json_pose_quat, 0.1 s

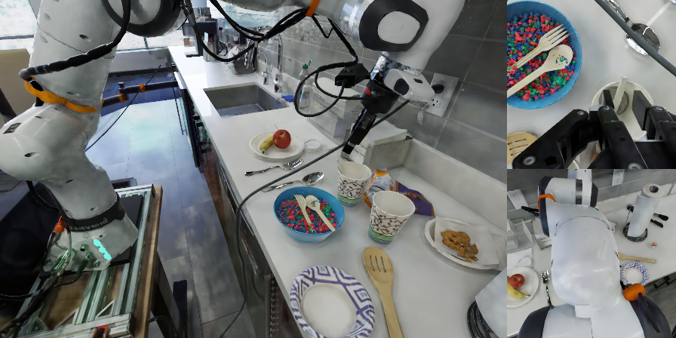R 648 -48 189, -25 17 -96, 64 77 -3, 26. Camera 292 -538 506, 17 81 -56, 97 -22 -3
{"arm": {"position": [0.648, -0.048, 0.189], "rotation": [0.145, -0.339, -0.929, -0.037], "gripper": 0.026}}

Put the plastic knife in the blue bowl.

{"arm": {"position": [0.663, -0.041, 0.183], "rotation": [0.165, -0.327, -0.929, -0.058]}}
